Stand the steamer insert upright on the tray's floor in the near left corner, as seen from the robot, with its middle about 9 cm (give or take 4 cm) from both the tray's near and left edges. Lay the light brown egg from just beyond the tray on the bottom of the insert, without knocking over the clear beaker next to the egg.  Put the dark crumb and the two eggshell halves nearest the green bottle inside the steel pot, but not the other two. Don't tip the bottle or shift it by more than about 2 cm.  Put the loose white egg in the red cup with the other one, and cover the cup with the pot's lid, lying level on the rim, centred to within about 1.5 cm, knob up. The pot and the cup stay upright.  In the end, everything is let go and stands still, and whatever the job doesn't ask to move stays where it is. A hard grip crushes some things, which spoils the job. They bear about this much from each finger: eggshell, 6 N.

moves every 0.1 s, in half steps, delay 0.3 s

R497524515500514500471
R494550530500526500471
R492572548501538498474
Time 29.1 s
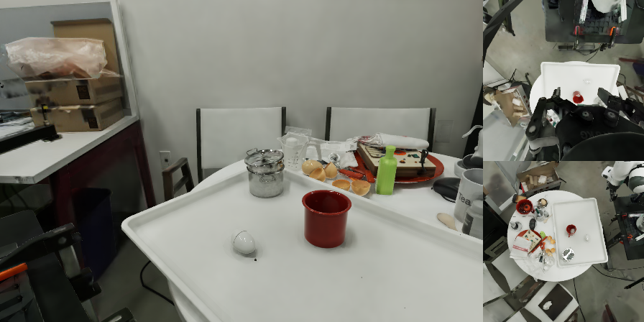C523 R503490324498600498432501573087e399394276

R490586558501544498483
R488588560500546500493
R490588558500548500500
R491586557501548498500
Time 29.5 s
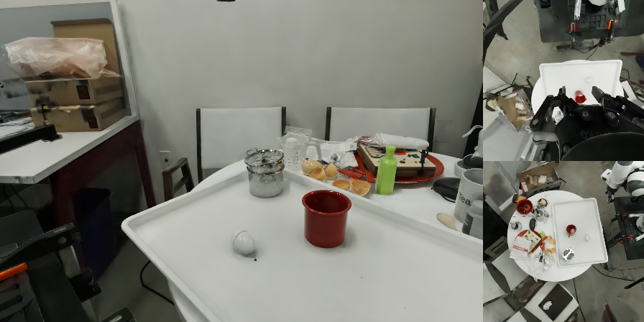C523 R502496327498600498441501581062e401393278

R492584555503550499500
R492584555503550499500
R492584555503550499500
R492586555501550498500
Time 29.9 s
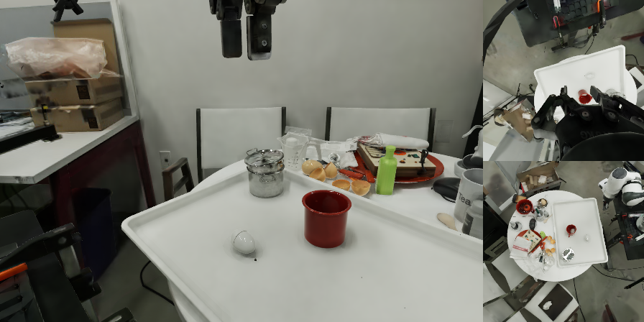C523 R501509335498600498460502592059e408392284

R492586555500548500500
R490588554502548501500
R492588555502550501500
R492588555503550499500
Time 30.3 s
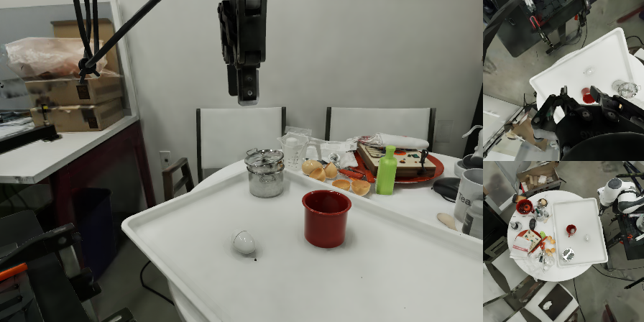C523 R499521343499600498483502599059e415392291

R491588557503550499500
R492588558502550501500
R492586558502550501500
R496586560502548501500
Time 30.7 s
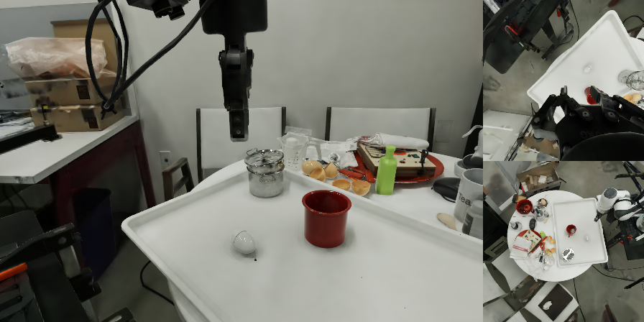C523 R498532349499600499503501600059e424393298

R497588561500548500500
R497590561500548500500
R498590559500548500500
R500592558500548500500
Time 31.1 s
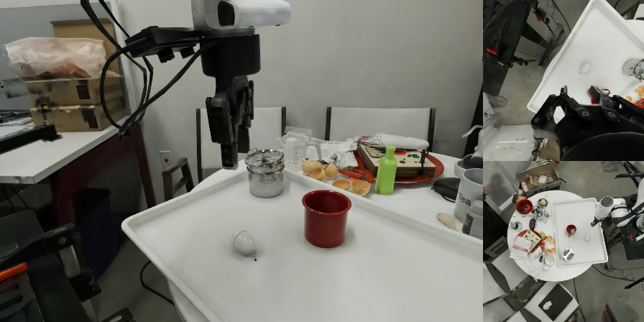C523 R496546357499600500529501596059e434397307

R502592554500550500500
R506568538500536500500
R506564533500534500500
R509558530501532498500
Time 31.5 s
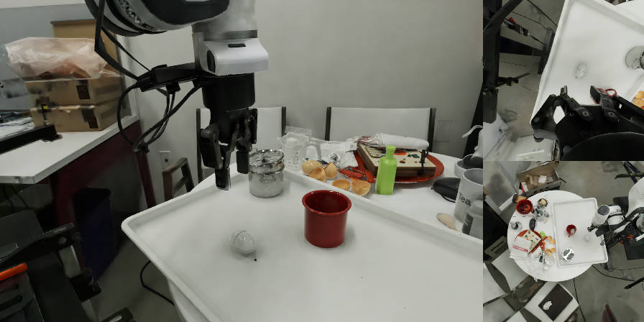C523 R494558365499600500550500586059e443402317

R507554529499530497500
R506540523499522497500
R505536521500516500500
R505532518500512500500
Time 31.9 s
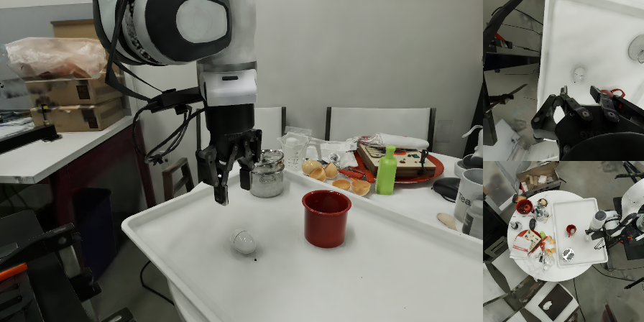C523 R493567369499600500563500577059e448409325

R507530514500512500500
R505528513500510500500
R503526514501508498500
R504524512501508498500
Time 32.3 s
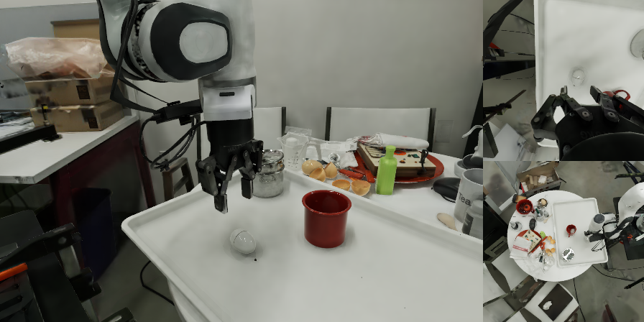C523 R493573372500600500568500573059e450413329

R504522512501508498500
R502522511500508500500
R503516509500506500500
R504512508
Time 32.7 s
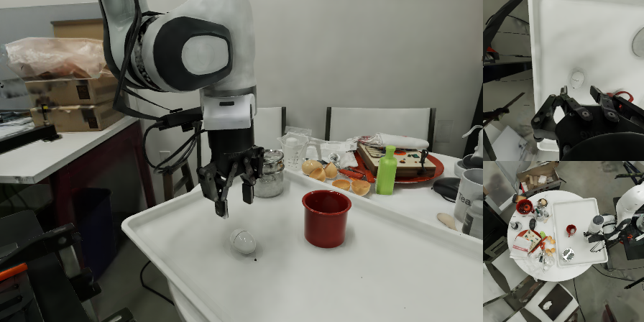C523 R493576373500600500570500571059e452415332

R505506506
R504504505
R504502505
R502502504
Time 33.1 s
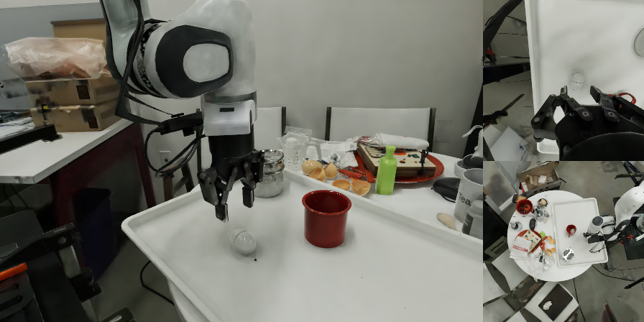C523 R493578374500600500571500571059e452417333

R502502504
hold
hold
hold
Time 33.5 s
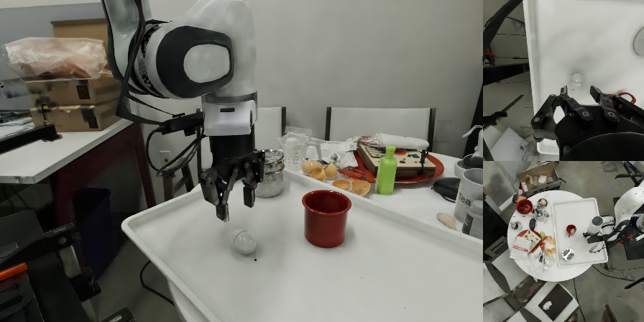C523 R493578374500600500572500570059e452417333

hold
hold
hold
hold
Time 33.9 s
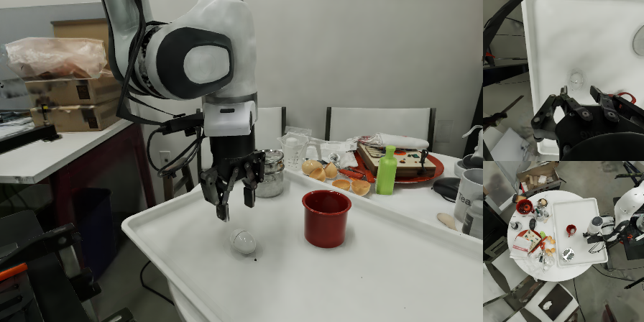C523 R493578375500600500572500569059e452417334

R502516501500506500500
R505534503500512500500
R507552504500516500500
R507562504500516500500
R507552504500512500500
R505546503500506500500
R504538505
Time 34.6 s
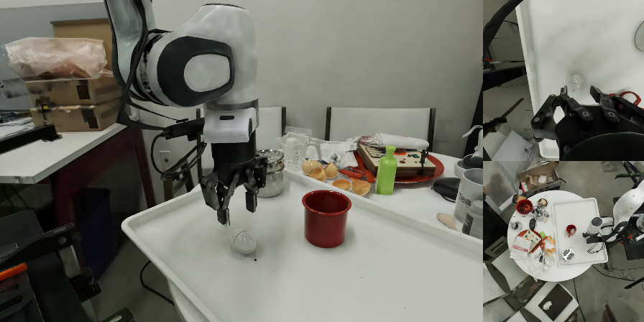C523 R494582375500600500576500565059e454420336

R504532505
R501528506
R499520504
R499518504
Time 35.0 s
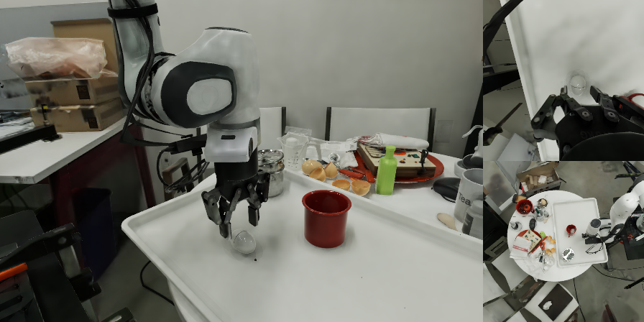C523 R495589375500600500578500562059e457425339

R499518504
R499518504
R498520503
R498516503
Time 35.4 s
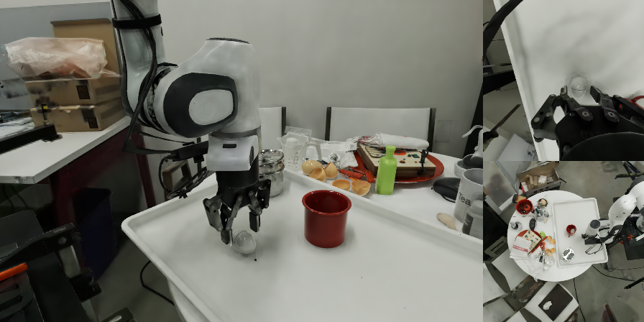C523 R495592375500600500578500562059e458428341

R497510505
R497506505
R497502505
R497500505
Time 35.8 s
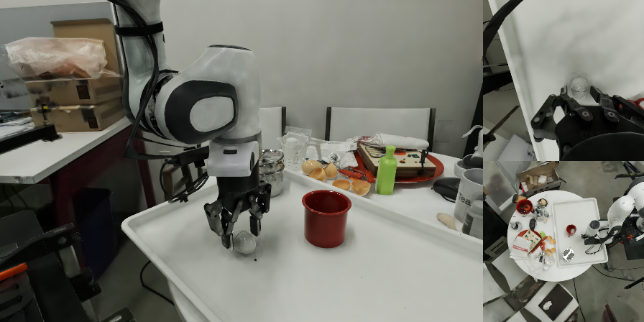C523 R495594375500600500578500562059e459430342

R497500505
R497500505
R496500502
hold
hold
